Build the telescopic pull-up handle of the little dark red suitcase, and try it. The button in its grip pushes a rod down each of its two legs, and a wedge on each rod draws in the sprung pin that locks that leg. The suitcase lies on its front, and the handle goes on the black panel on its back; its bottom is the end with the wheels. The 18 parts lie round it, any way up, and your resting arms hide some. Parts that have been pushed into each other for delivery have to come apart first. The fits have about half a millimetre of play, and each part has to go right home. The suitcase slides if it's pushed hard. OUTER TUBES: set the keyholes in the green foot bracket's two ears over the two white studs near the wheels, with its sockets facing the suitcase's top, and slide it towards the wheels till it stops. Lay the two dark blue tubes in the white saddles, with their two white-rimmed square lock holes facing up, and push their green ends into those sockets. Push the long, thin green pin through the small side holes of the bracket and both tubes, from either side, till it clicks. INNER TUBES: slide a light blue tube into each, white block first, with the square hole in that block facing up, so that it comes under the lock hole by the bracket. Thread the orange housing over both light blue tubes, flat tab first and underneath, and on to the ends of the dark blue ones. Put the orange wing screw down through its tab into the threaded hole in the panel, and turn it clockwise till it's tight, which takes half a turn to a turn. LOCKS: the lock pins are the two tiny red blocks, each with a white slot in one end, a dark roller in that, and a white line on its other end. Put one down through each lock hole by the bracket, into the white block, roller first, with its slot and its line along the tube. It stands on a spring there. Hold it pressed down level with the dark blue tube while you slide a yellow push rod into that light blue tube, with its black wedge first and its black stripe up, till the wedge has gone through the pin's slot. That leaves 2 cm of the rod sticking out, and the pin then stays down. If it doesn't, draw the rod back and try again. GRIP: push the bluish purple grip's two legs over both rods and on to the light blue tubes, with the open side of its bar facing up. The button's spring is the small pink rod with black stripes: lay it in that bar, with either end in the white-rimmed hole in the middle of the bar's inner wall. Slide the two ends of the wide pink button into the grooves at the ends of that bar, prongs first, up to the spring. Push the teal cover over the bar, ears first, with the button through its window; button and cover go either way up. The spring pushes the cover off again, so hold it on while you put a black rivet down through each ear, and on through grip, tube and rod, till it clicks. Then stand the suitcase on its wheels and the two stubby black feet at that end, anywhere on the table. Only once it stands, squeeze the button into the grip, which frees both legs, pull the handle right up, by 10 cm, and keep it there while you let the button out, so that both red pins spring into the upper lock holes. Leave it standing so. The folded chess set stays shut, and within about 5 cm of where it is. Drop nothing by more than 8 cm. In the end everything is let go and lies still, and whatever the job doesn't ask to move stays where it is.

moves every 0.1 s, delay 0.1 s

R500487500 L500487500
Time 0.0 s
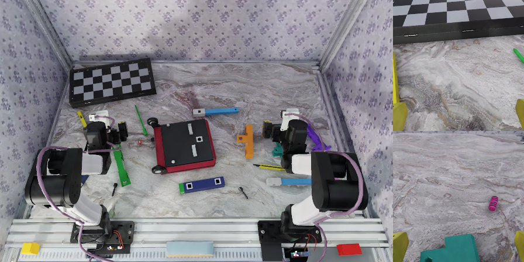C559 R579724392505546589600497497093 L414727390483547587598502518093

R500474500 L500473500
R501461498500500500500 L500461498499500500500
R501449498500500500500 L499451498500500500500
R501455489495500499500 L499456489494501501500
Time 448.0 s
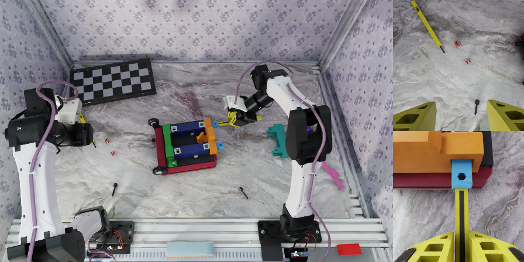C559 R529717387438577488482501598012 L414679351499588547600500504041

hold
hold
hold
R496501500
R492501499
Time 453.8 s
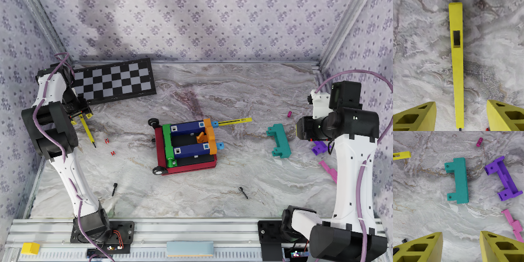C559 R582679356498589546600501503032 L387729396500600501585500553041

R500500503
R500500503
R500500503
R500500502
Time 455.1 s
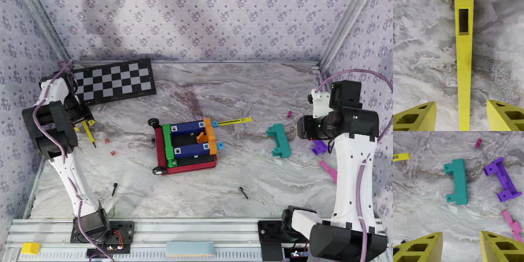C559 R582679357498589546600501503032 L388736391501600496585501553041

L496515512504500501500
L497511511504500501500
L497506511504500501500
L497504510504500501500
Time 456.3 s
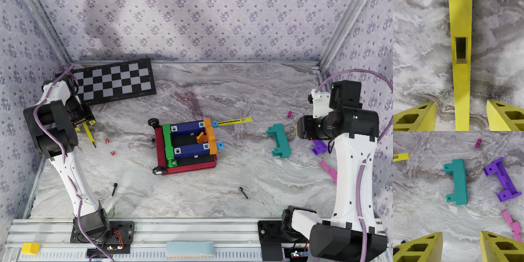C559 R582679357498589546600501503032 L387740395500600501585500553041

L501501499499500499460
L501500500499500499460
L501500500499500500482
L501500500499500500490
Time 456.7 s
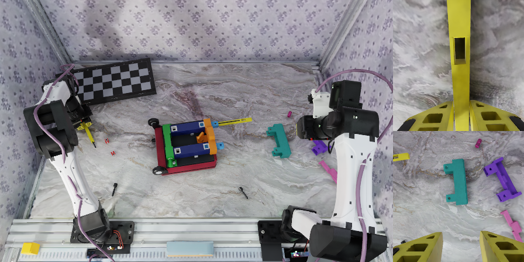C559 R582679357498589546600501503032 L387740395500600501585500553011

L501499500500500500490
L501499500500500500490
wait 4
R485501511499498508500 L503485499500502500490
R471502521497496516500 L505470499501503501490
R449502535493495528500 L516460494504510504490
R431498543491494537500 L525451492509517507490
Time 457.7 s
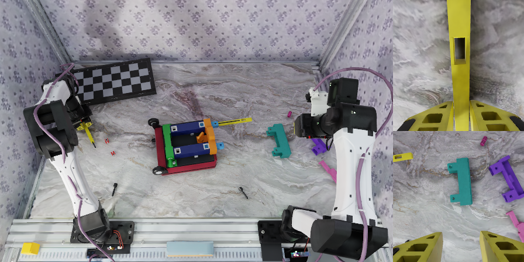C559 R579681360492590542600507504032 L387739394500600499585500553011

R418494543487495544500 L539446488515526512490
R412493539483496547500 L545444491521532515490
R408492532478497547500 L546447496526535518490
R406492526474498547500 L545450501528536519490
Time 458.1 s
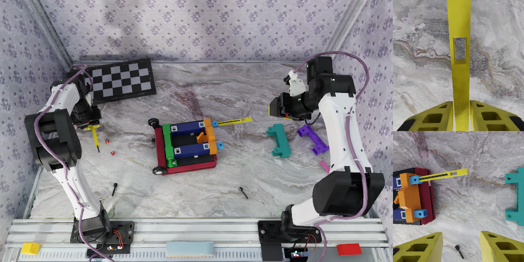C559 R555684377453585524588548505032 L404726386494599510596503528011

R407492520469498545500 L546452504530536519490
R409491516466498544500 L548450506531536518490
R415491512463498541500 L550449507532535517490
R421490507462497538500 L552448507533534516490
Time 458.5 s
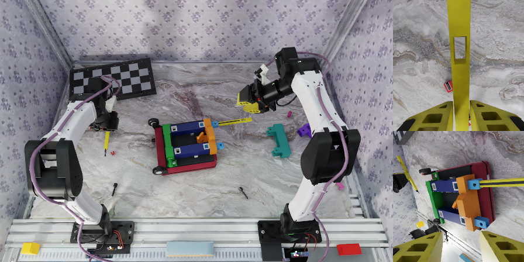C559 R532687384427568503567573490032 L420718382489594531599512496011

R433489503464497533500 L555448506535533515490
R442488501467497529500 L557448505536533514490
R455488497475498521500 L558447505537532512490
R463489495482498516500 L559446507538531510490
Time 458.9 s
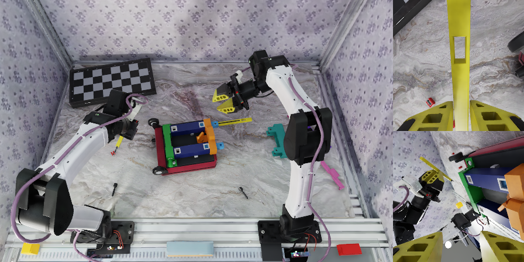C559 R511690387411542482546582465032 L443708378498581559587531461011

R471489493488499511500 L560446507540531507490
R476493493491499509500 L562446507541530505490
R483496493492499506500 L563445507542530502490
R489493493493499505500 L564442508543530499490
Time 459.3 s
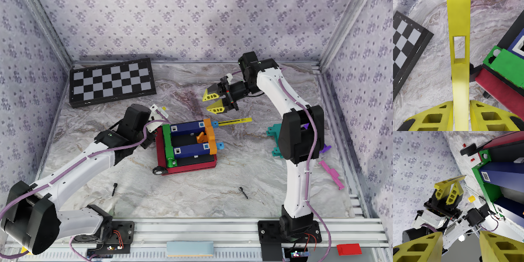C559 R505690387409536480542582460032 L461703376514567573569547444011

R492489494495499505500 L563441507544530496490
R493490493495499505500 L564439505544530494490
R493490492495498505500 L564442504542530491490
R494490491495498505500 L563446502540531490490
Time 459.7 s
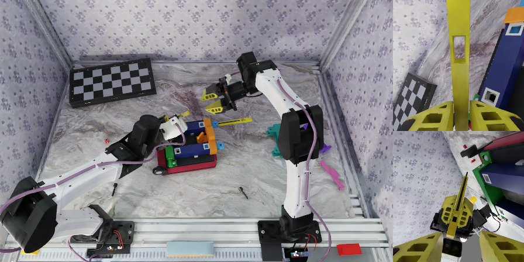C559 R504690387409535480540581459032 L481697377540543581547566442011

R495492491496498504500 L553449500537527489490
R496494493497499503500 L546449497535525488490
R498496496 L534449497531520488490
R500497498 L525452497527516488490
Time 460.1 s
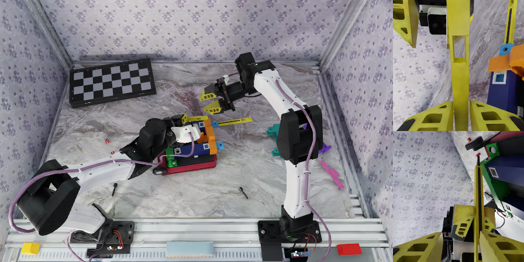C559 R503689385408531477538581456032 L495696378560526576535576446011

R501496499 L515455496522510489490
R501496499 L509459495517507491490
R501497500 L504463495514504492490
R501497500 L502467496513503493490
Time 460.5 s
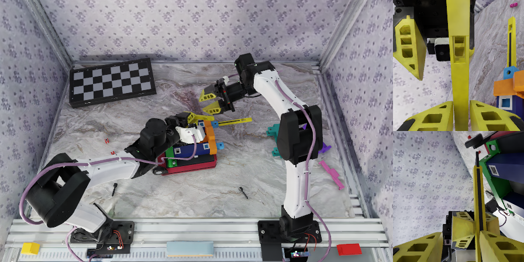C559 R503689385408531477538581455032 L499693378566518573534579449011

R501497500 L501468496512502493490
R501498500 L501469496512502493490
L500471497510502493490
L500474498509501493490
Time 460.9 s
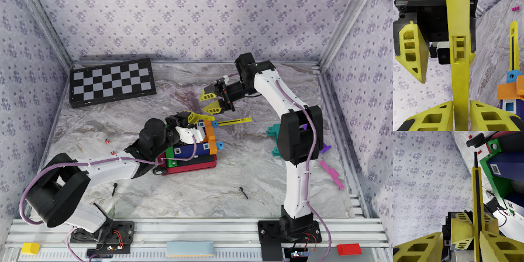C559 R503688385408531477538582456032 L499691378567515572534581452011

L499477498507501494490
L499482498505500496490
L499489499503500498490
L500497500
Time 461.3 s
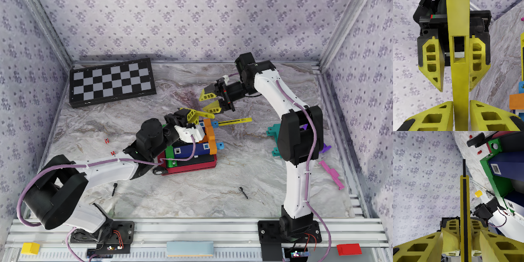C559 R503688385407531478538582456032 L499685377569506572538582457011

L500502501
L500504501
L500504501
L500504501
L500504501
L500504501
L500504501
L500504501
L500503501
R494502497 L500503501
R487502495 L500503500
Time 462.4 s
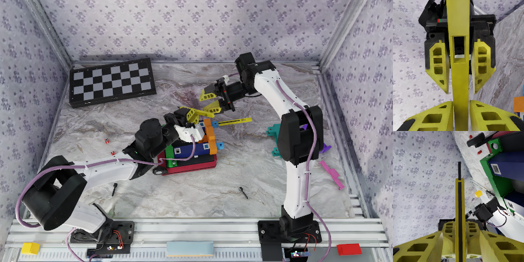C559 R503688385407531478538582456032 L499684377569505572538582458011

R484502493501499500500 L500503501
R481499494503499500500 L500503501
R483498497504499500500 L500503500
R486499499503500500500 L501503500
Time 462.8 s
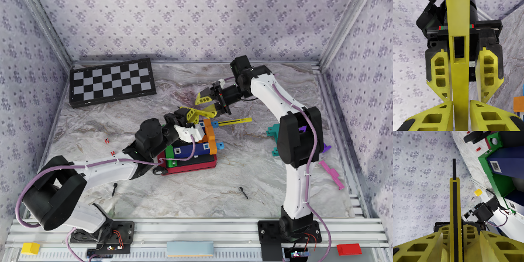C559 R498689382408531476539581455032 L499684377569505572538582458011

R487500501503501500500 L500502500
R487501500
R486501500
R486499500503500500500
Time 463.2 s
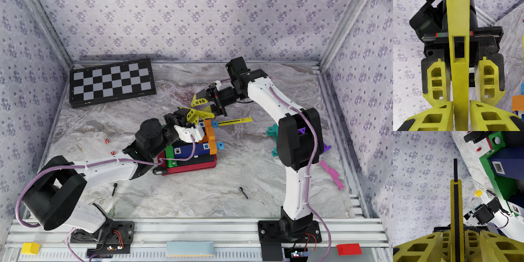C559 R496690381408531476538581455032 L499685377569506572538582457011

R490498501503500500500
R493498502503500500500
R496498502503501500500
R497498502
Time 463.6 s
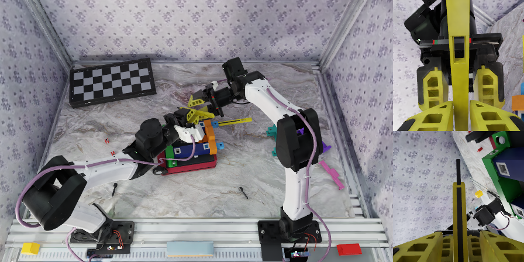C559 R493690381408531476538581455032 L499685377569506572538582457011

R497499501
R497497501
R497498500
R498498500
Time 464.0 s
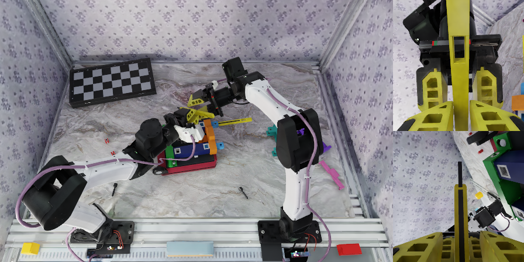C559 R493690381408531477538582457032 L499685377569506572538582457011

hold
hold
hold
R500501500500500500468
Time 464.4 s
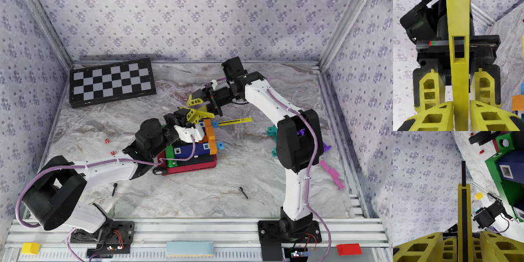C559 R493690381408531478538582457032 L499685377569506572538582457011

R500501500500500500468
R500500500500500500489
R500500500500500501490
R500500500500500501490
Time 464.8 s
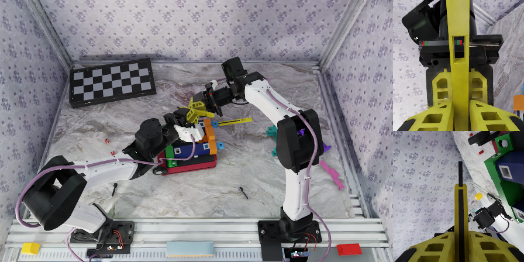C559 R493690381408532478538582457011 L499685377568506573538582458011

R500500500500500500490
hold
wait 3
L501501500500500500522
L501500500500500500522
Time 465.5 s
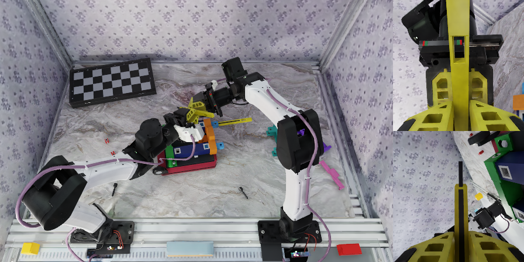C559 R493690381408531478538582457011 L499685377568506573538582458015

L501500500500500500517
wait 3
L492500493
L485499485
L479498479
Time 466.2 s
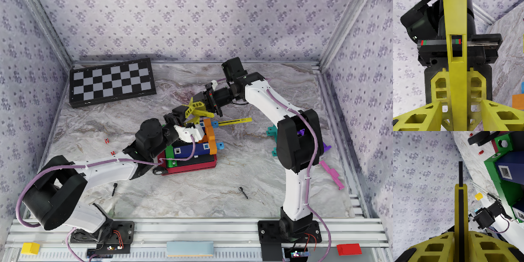C559 R493690381408531478538582457012 L498687376568507573537582457031

L477492475
L481491479
L484495484
L490500490
